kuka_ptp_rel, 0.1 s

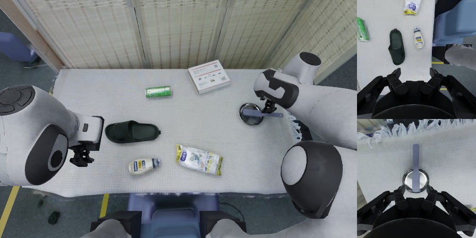R joints -18 23 -2 -112 0 135 33, 579 -459 134, -1 0 -100, -99 14 1, 63. L joints 0 -40 0 -155 1 113 45, 326 255 307, -2 1 -100, -100 0 2, 85. Camera 187 -24 903, 38 -2 -93, 0 -100 2

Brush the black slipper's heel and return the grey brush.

END
